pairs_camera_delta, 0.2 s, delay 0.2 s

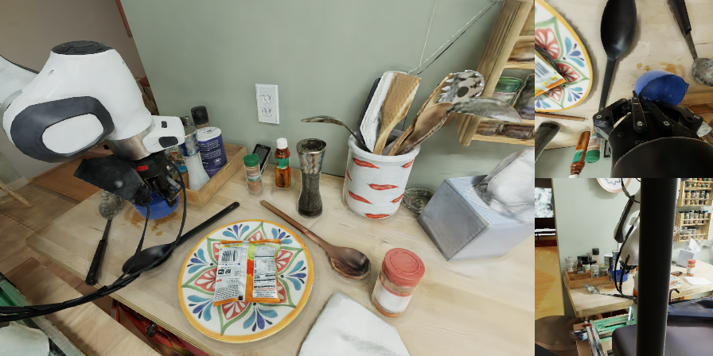R -231 54 587, 5 68 74, -89 -30 34, 5. Camera 449, -8 -81 -59

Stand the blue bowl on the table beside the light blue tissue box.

position x=+94 y=-63 z=-100 rotation rx=+1.7 ry=+6.6 rz=+5.4 grip=-5
